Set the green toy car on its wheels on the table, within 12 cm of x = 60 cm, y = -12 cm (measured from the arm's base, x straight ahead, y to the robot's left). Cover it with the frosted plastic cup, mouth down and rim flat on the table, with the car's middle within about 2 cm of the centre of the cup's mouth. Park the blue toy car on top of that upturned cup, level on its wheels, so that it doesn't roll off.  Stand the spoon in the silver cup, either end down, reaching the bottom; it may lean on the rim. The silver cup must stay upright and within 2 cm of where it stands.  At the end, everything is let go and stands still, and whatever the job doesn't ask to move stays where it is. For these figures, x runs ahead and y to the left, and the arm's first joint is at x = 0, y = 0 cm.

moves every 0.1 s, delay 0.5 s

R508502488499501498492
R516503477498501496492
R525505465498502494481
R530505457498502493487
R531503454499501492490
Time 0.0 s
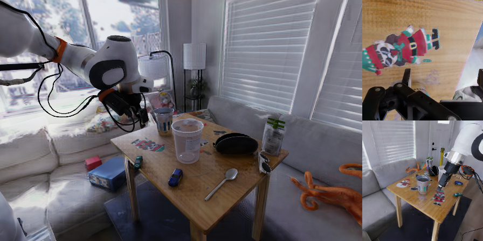C522 R447572425494594534428473563089e390485303

R531503453499500492489
R531503454499500492489
R531504454499500493492
R523502465500499494500
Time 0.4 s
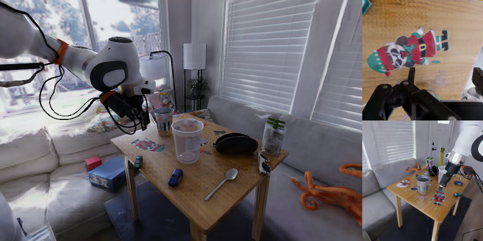C522 R451574421496595532428475565073e389485302

R523502466500499494491
R525503465500499494491
R530504460500499494493
R524503467500499495500
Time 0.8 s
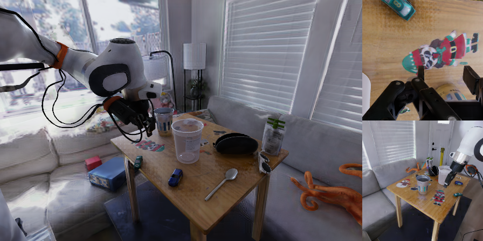C522 R460576409502595530429480567056e386486298

R525502466500499495491
R527502466499499495491
R531503462499499494494
R525502469499499495500
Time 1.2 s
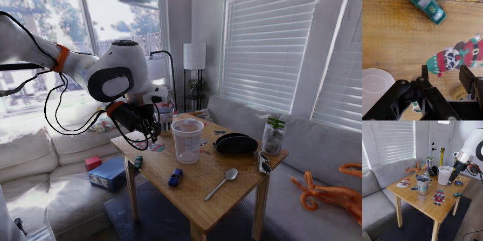C522 R467577399505595530428483568047e385486295

R526503468499499495492
R527503467499499495492
R531503462499499494494
R526503469500499495500
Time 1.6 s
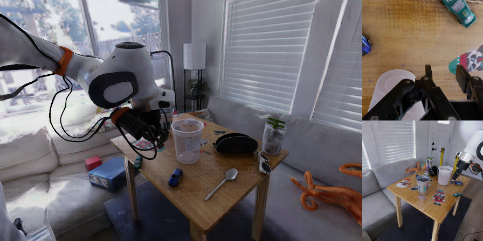C522 R475579390507595529428485568038e384487294

R527503468499499495500
R529504468499499495500
R533505464498499494500
R528505471499499495500
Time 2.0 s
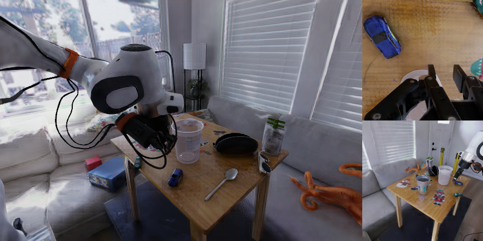C522 R482580382510595528428487569030e384487293

R529506470498499495500
R532507469498499495500
R536507464497499495500
R531505471498499496500
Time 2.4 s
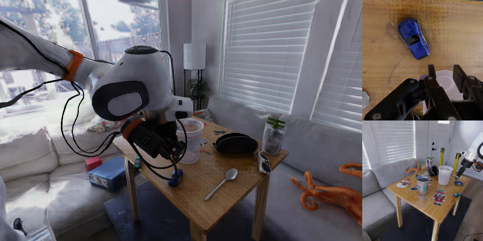C522 R490581373513595528429489569030e384487293

R533504471497500496500
R534503473497500495500
R534503473497499495500
R532503474497499495500
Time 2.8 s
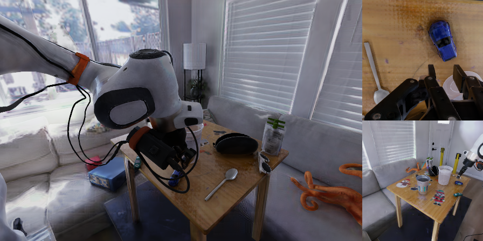C522 R497583365516595528429492570030e386487293

R526502480497499496500
R523502483498499497500
R521501486498499497500
R520501486498499497500
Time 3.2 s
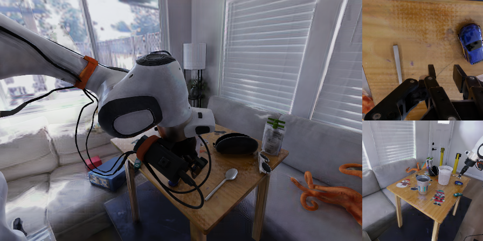C522 R504584357519594527429494571030e388486294

R519500487498499497500
R518500488498499497500
R518500489498499497500
R517500489498499497500
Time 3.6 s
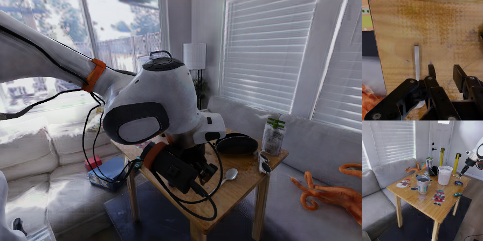C522 R509585352521594526430496571030e391486295

R517500489498499498500
R514499491
R512499493
R510498495
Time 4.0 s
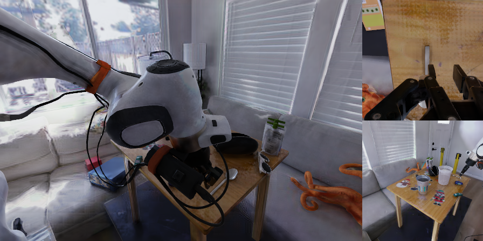C522 R512586349522594526430497571030e392486295

R509498495
R509498495
R509498495
R508499496
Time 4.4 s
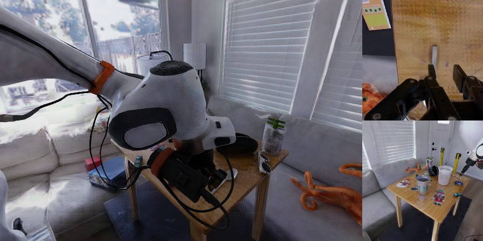C522 R514587347523594525430498571030e393486296

R506500497
R503500499
hold
hold
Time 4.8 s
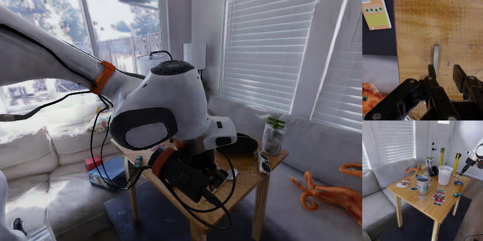C522 R515586347523594525430498571030e394486296

hold
hold
R499502501
R499504501
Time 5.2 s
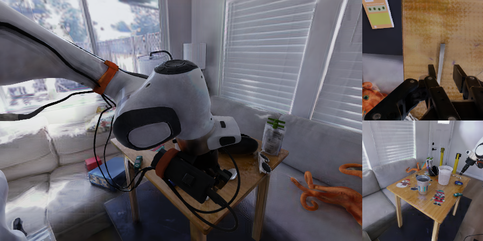C522 R517586346523594524429500570030e395485297

R498507501
R498510502
R497511502
R496512502501499500495
R495512503501499500495
R495511503
R495511504
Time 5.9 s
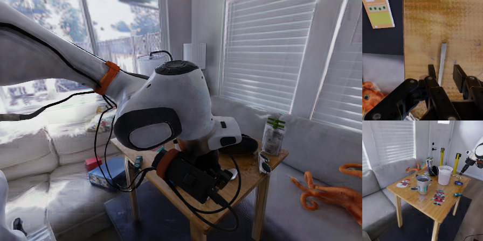C522 R517587346524594524429500570030e395485298

R495512505
R495510505
R495511506
R495511506
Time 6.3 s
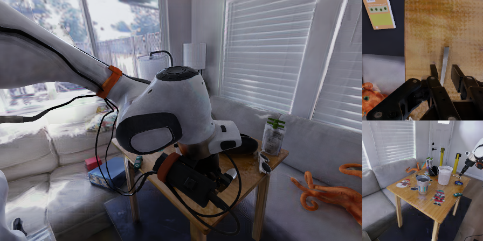C522 R518589346524594523429501570025e396485299

R495510506
R495511505
R495511505
R495509505
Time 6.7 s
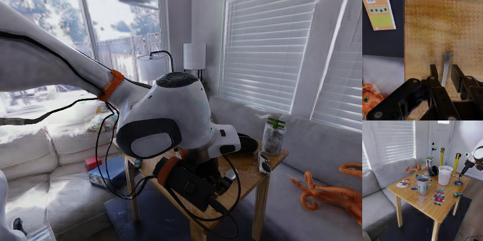C522 R517592345524594522428502570025e397485299

R495510506
R495511506
R495511505
R494514505
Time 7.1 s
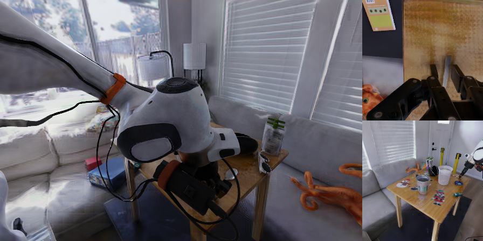C522 R517594346524594523428502570025e399485300

R500500500500500500500
hold
hold
hold
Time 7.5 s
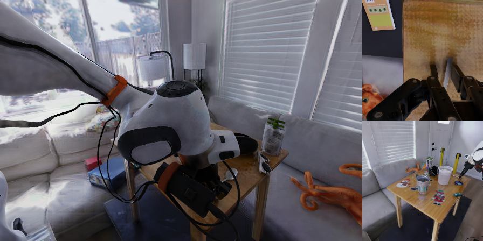C522 R518595346525594523428502570025e399485300

R500501500500500500487
R500501500500500500487
R500501500500500500477
R499501500500500500487
R499501501500500500488
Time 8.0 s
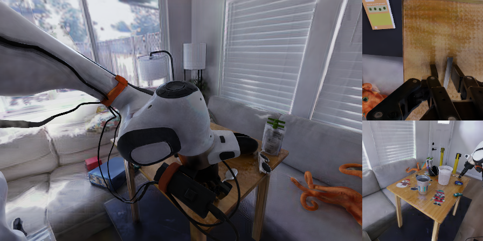C522 R518595346525594524428501570025e399485300

R499501502500500500495
R499501502500500500495
R499501502500500500495
R499501501
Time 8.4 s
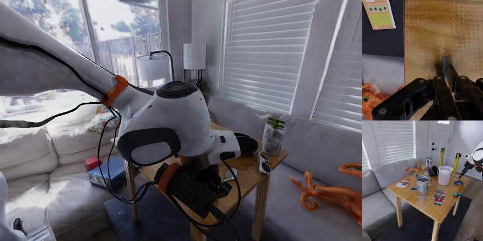C522 R518595345525594523428502570008e399485300

hold
hold
hold
R499492501498499500495
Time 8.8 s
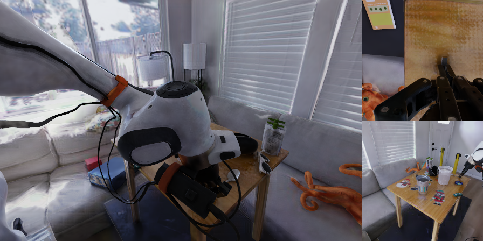C522 R518595346525594523428502570005e399485300

R500483501497497500495
R501468504493493500495
R501455508489490500495
R501443515485486499495
R502437519483484499495
R502436524481483499495
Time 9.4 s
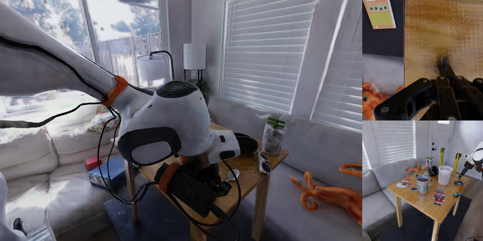C522 R518595346525594523427503569005e399485300

R503437527480483499495
R503439534480483499495
R504441540479483499495
R504444547479482499495
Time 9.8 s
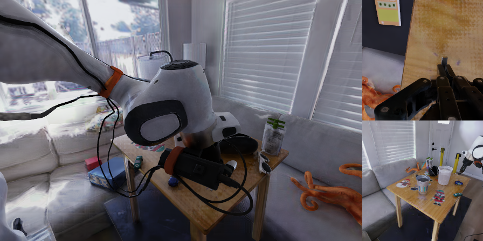C522 R520585349525596515419512558005e398485300

R503446551478481499495
R501449556478481500495
R499450558477481500495
R497457553479483500495
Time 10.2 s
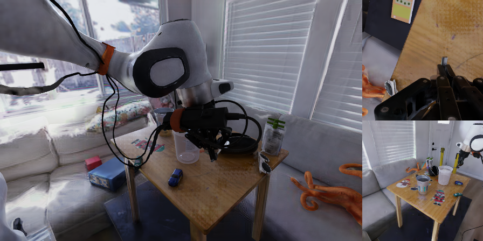C522 R520568358527596502411524539005e397485303

R495463548482484500495
R494468543484486501495
R496475528488490501495
R494476528488491501495
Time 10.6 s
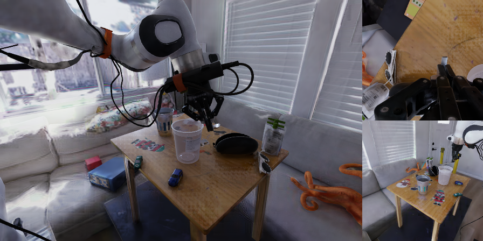C522 R519553374532594488407533515005e401485310

R491475530487490501495
R487473535486489501495
R489478529489491501495
R487479530489491501495
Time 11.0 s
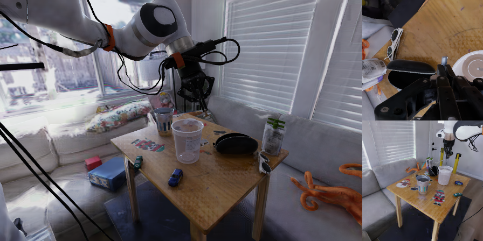C522 R516544389537590478407537494005e406486319

R486479531487490501495
R483477535486489501495
R486481527489492501495
R484482529489491502495
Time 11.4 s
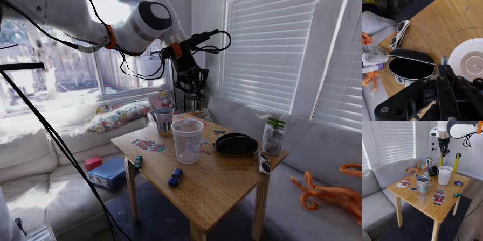C522 R513539399541587472409537481005e409488325

R483482529487490502495
R480481532486489501495
R475482536485488501495
R473483538484487501495
